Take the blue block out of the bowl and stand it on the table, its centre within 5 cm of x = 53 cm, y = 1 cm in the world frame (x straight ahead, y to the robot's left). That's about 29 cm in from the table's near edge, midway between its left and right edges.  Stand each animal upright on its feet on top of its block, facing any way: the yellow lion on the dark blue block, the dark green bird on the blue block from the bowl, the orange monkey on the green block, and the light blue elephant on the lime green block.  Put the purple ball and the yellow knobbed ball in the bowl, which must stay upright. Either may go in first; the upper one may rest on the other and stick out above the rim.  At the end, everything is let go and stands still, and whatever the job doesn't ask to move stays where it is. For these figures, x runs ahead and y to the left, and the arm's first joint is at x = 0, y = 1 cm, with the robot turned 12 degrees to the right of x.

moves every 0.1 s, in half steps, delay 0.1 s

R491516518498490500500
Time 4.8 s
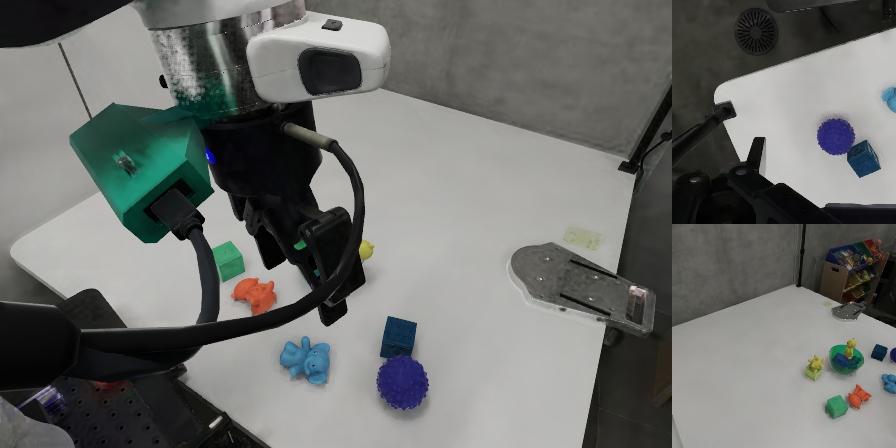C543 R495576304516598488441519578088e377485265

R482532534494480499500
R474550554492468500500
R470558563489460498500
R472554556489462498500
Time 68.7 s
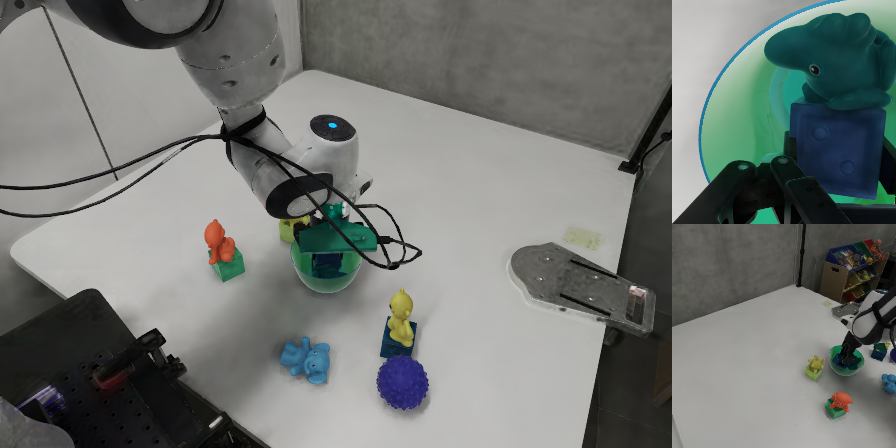C543 R497670404496598517400497493051e455517339

R500502500498500500460
R500502500500500500460
hold
hold
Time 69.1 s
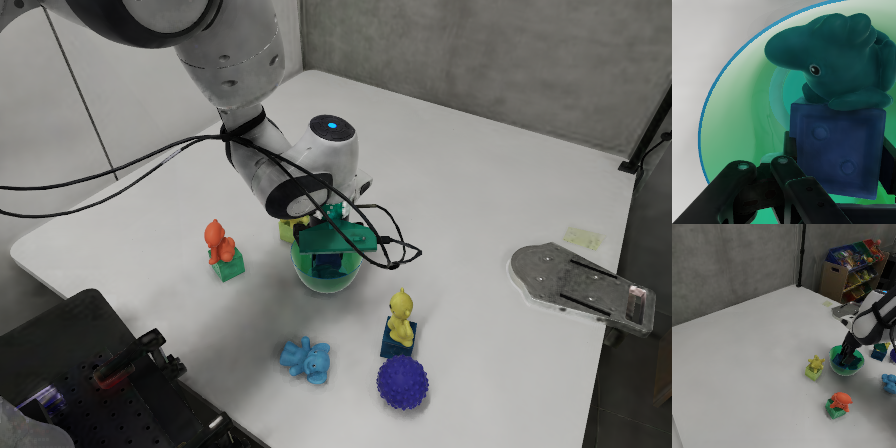C543 R497670404497599517400498493051e455517339

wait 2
R500480500
R500458500
R500428500500494500490
R498404498500488498490
R493400493499472496490
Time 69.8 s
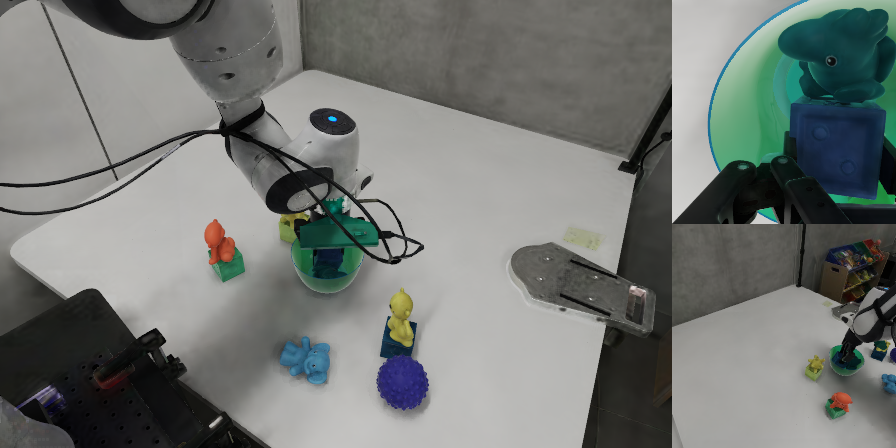C543 R498666405497598518400498493051e454514337

R490404490500458492490
R485416485500448490490
R480424482500446490490
R474430483500444490490
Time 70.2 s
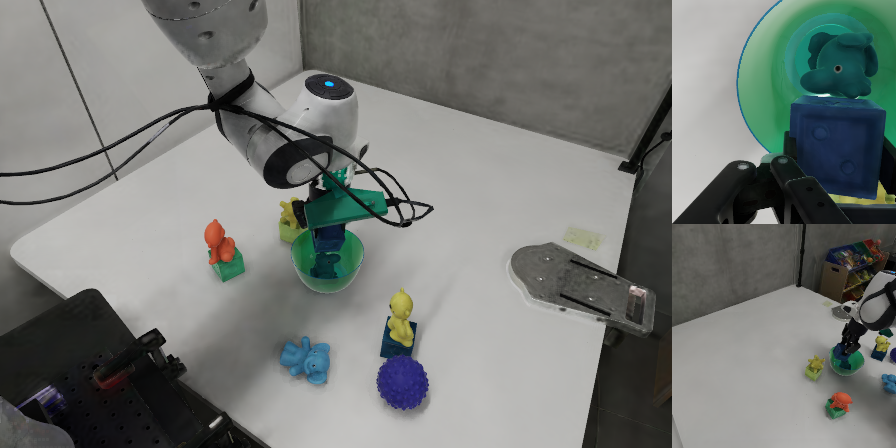C543 R497653406499598519403504474051e450506333

R470430483500442488490
R462434483500442488490
R456436482502442487490
R447444480502442487490
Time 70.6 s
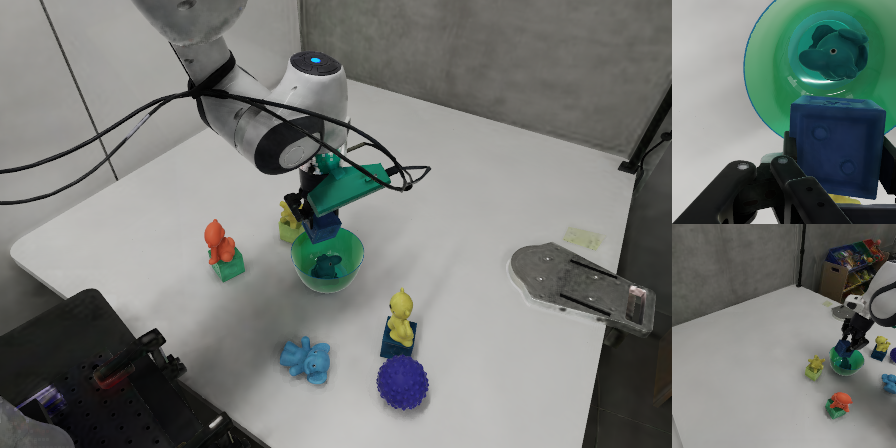C543 R494644405500598519415510449051e446499328

R445452478501442485490
R443466479501442484490
R441478481503444483490
R440494483503444483490
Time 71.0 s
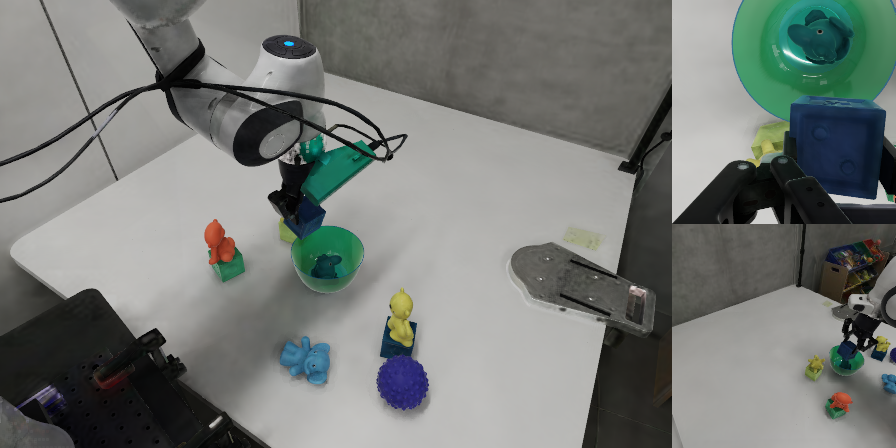C543 R485639403500598519433515427051e443494323

R442506485503444483490
R449518488502442481490
R455526490502442481490
R460534496502444481490
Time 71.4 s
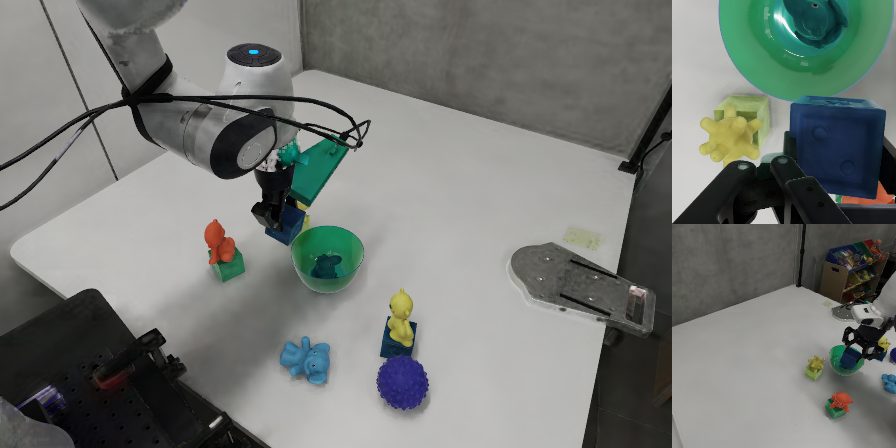C543 R476641400502598520457519411051e441492322

R464544501503444483490
R470554504503444483490
R477562507503442483490
R483568507503442483490
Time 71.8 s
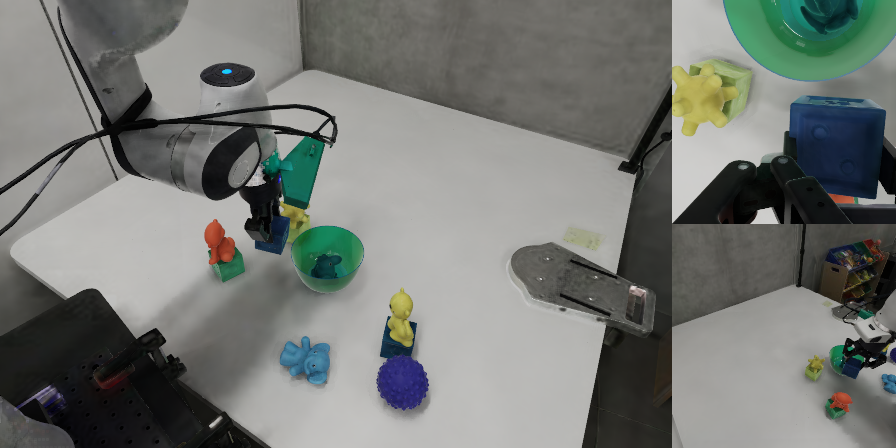C543 R470646398505598521485521403051e441494325

R485570509503444483490
R490572512503444483490
R493572514502442481490
R500572518501450484490
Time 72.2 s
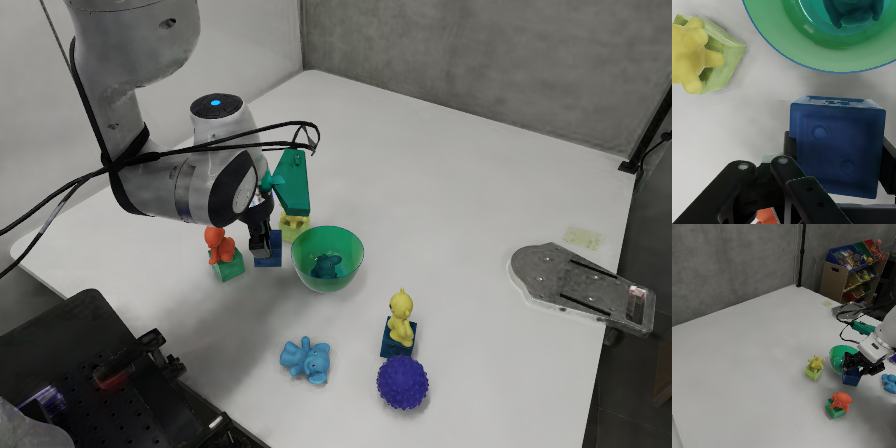C543 R467656397507597522514521403051e441500333

R502570522502458487490
R505562524502468489490
R507554525503478493490
R509548523503486495490
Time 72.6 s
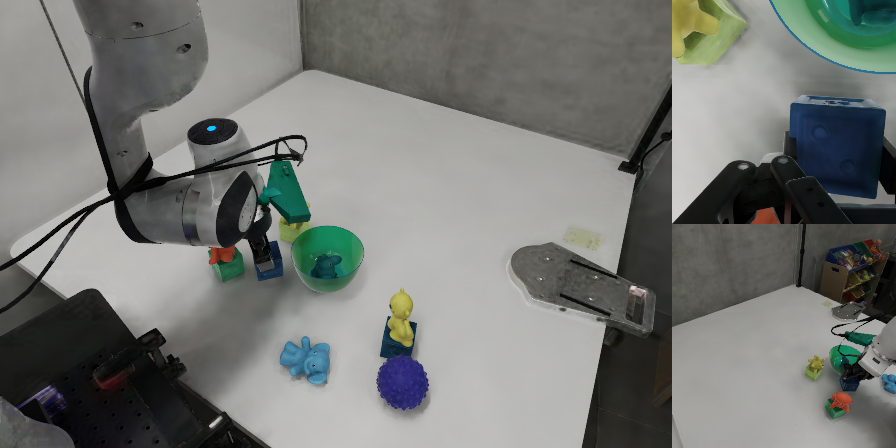C543 R466664396508597522533518407051e441506340

R507540523504492497490
R506536521504494499490
R506532519504494499490
R504532520504494499490
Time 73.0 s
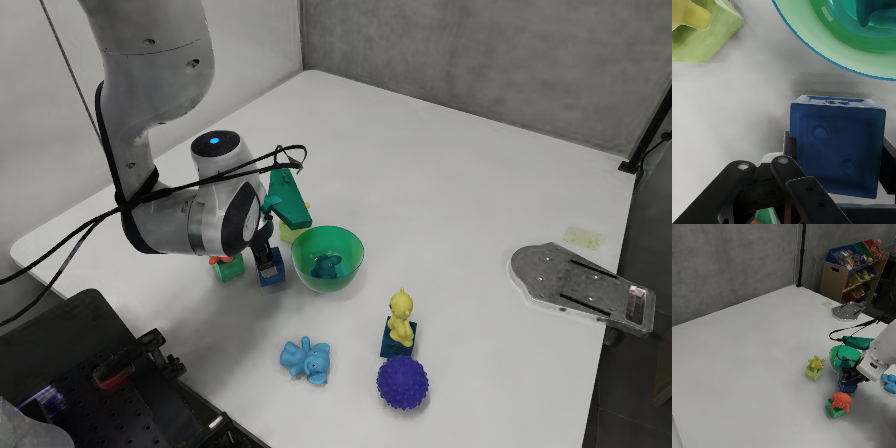C543 R467668397509597522535518408051e441510343

R503530518504494499490
R502528518504496499490
R502522518504496499490
R502516518
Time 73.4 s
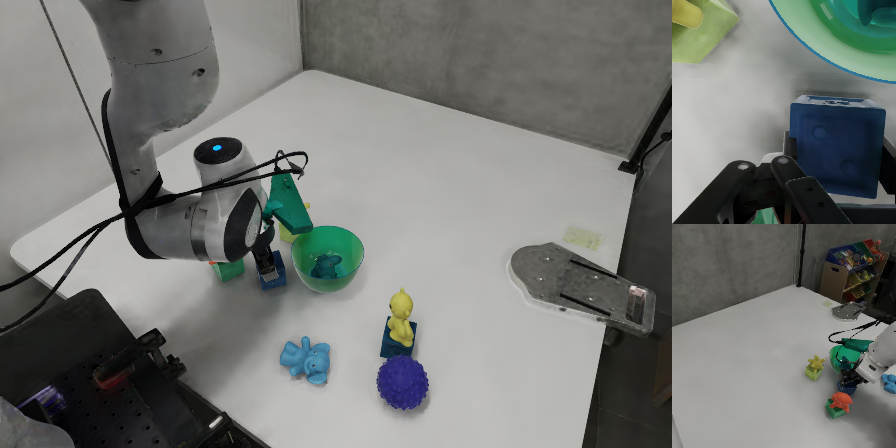C543 R467671397509597522536518408051e442513345

R502512518
R502510518
R502510518
R501510516
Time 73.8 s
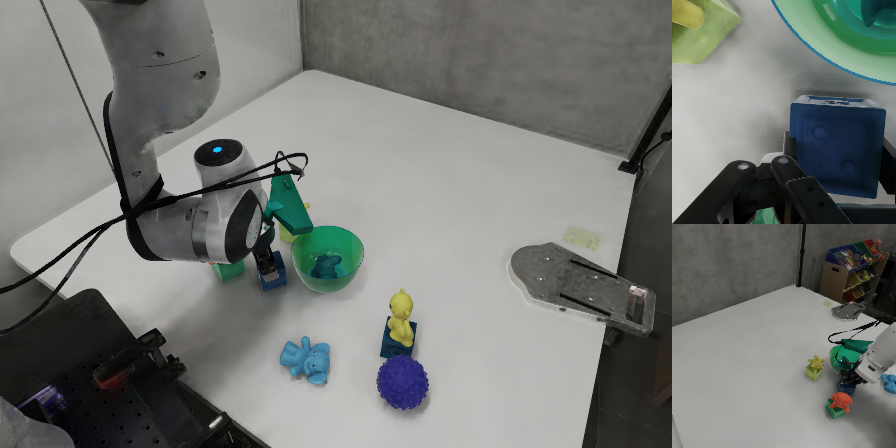C543 R467672398509597523536518409051e442513345

R502510510
R501506506
hold
hold
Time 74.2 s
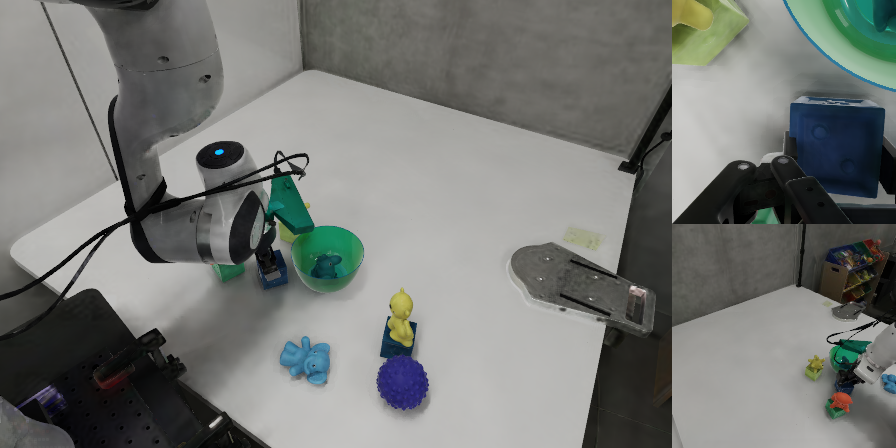C543 R467673399509597524538519410051e442515346

hold
hold
hold
hold
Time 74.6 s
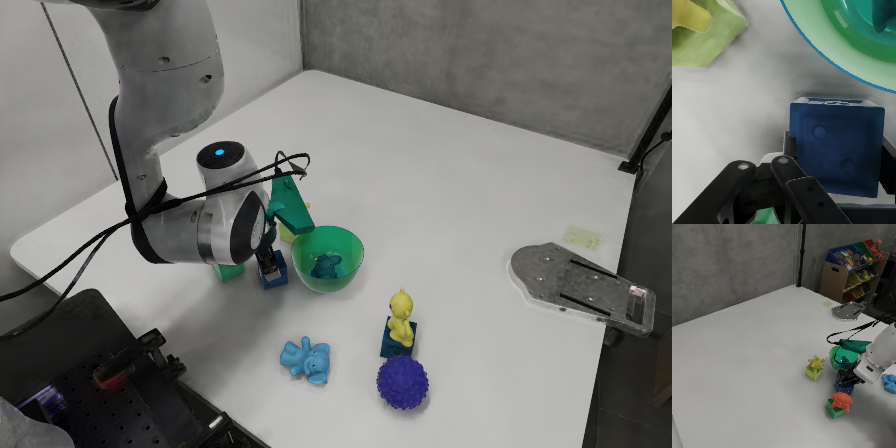C543 R467673399509597524537519409051e442515346

hold
R498502500500500500526
R498500500500500500526
R497486496500500500526
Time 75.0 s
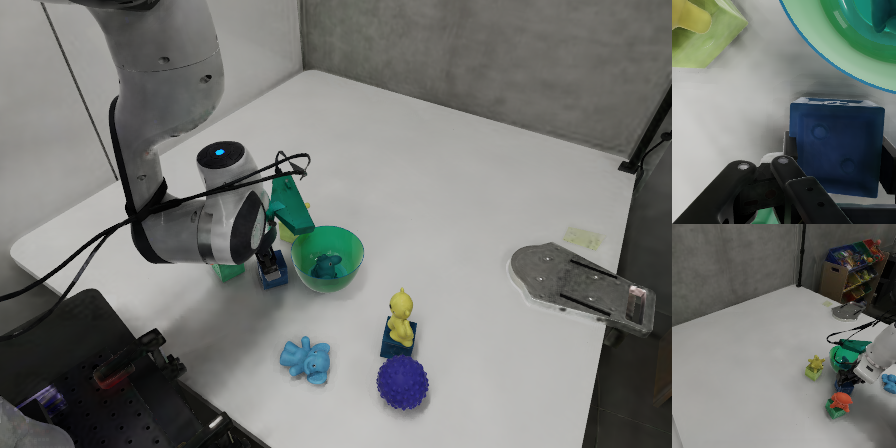C543 R467673399509597524537519409054e442515346

R496468493500500500519
R495436483500500500510
R493406475498502500500
R524384469489514506500
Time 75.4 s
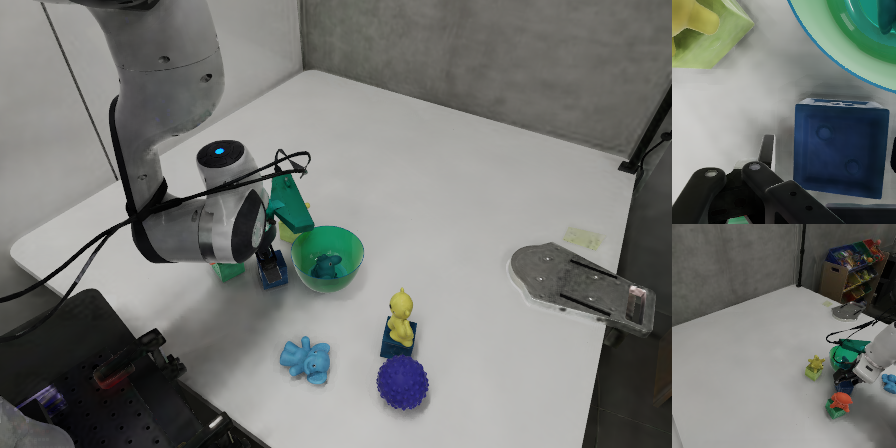C543 R467671400509596525537520410077e443514345

R555374461480524512500
R582386463476528515500
R598402469476528513500
R591428474478524511500
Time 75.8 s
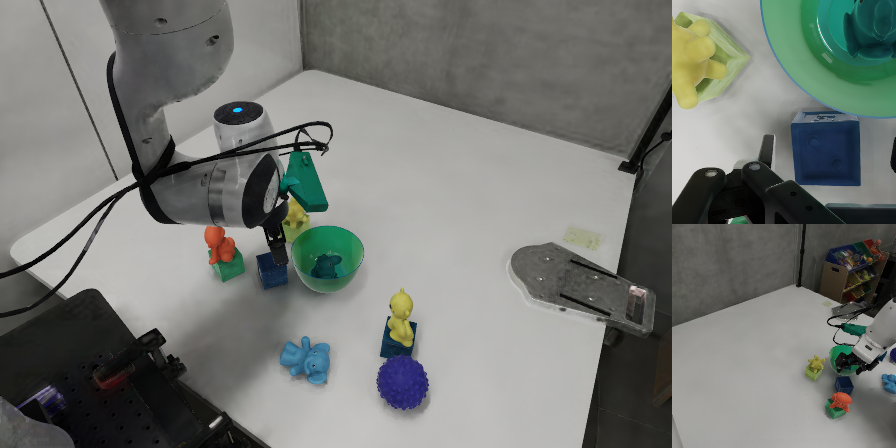C543 R475658399506598518525516404077e448504333

R572456484478520512500
R556472493480516512500
R544480497482512512500
R526488499488506511500
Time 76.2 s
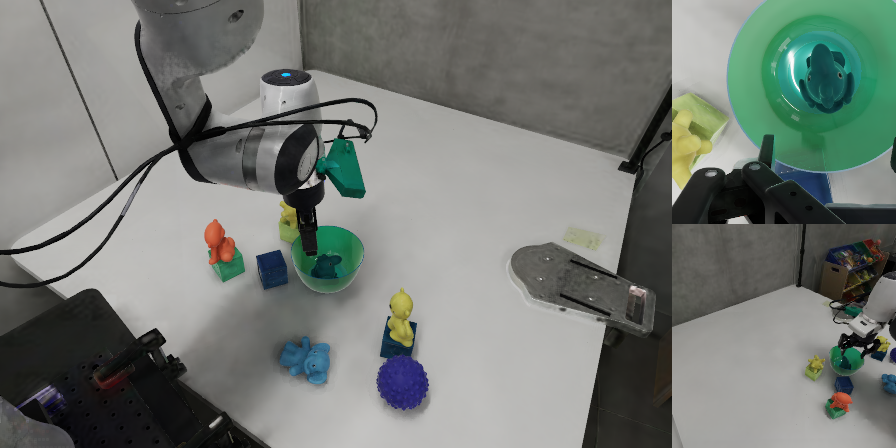C543 R490651398505600508511507401077e452502325

R518502497490506510500
R511512494490504510500
R511514492490504510500
R511514494490506510500
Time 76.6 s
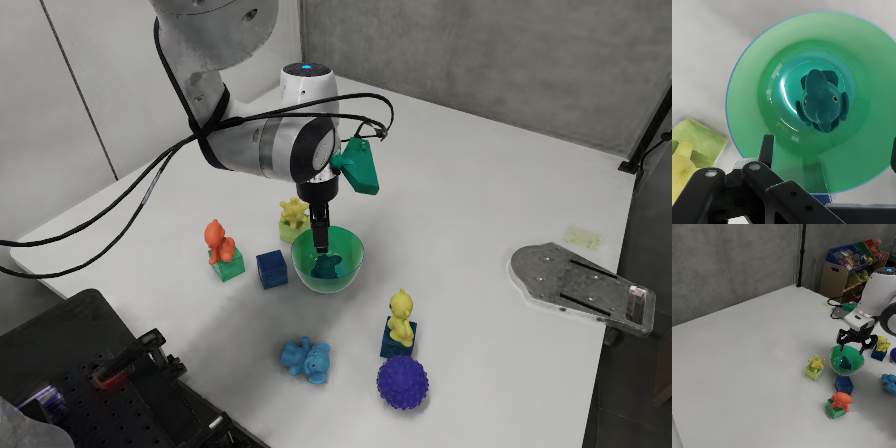C543 R495652398504600504506503400077e454504326

R507508493492504510500
R502508491493502507500
R496508491495502507500
R491510487495500507500
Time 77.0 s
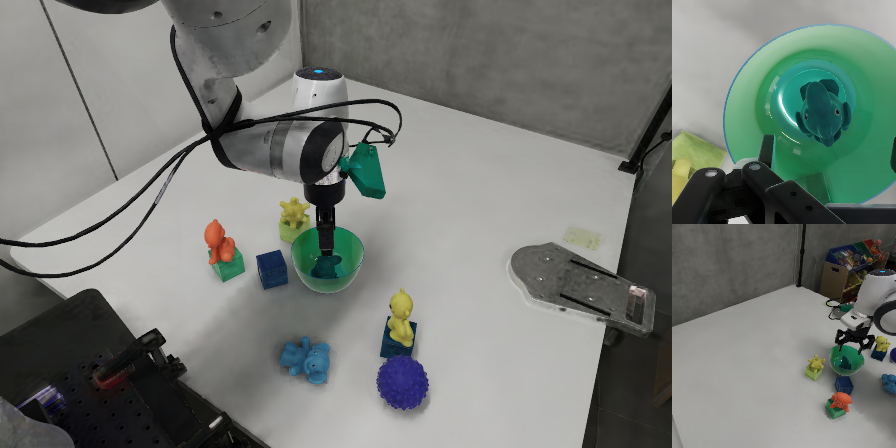C543 R497655399502600502504502400077e456507327

R491510487495500505500
R492504489497500505500
R492498489
R492494491
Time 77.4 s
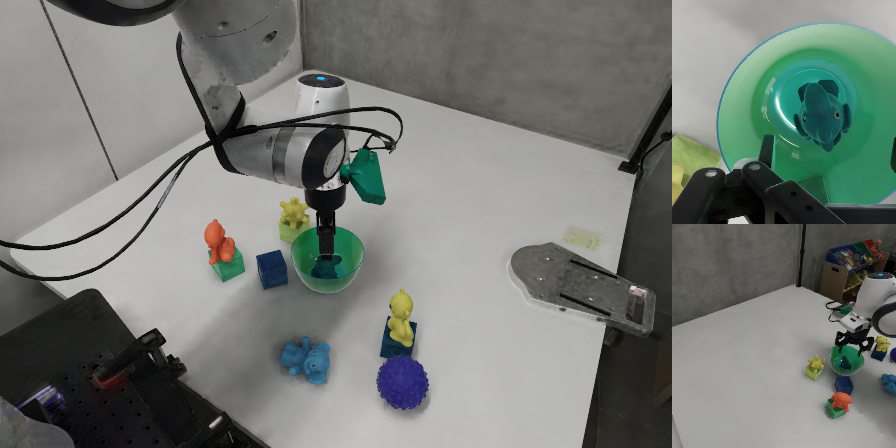C543 R497657399501600501503501400077e457508328

R492492491
R495490493
R495490493
R495490493
R494490491
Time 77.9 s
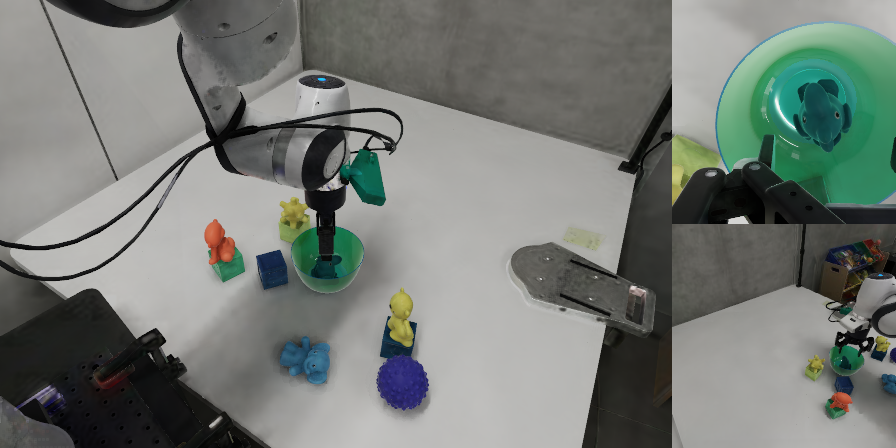C543 R497657398501600501503501400077e457508328

R494490491
R495490493
R495490495
R495492495
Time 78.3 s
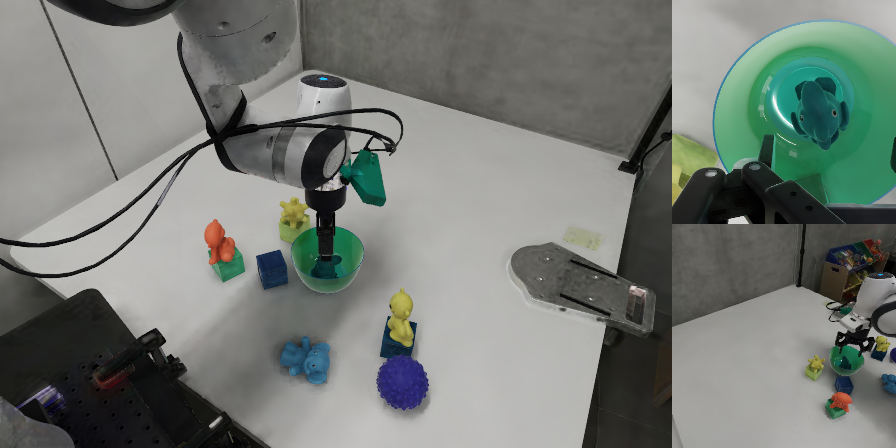C543 R496657398500600500503500400077e457508328

R495496497
R493498497
R493500497
R495500497
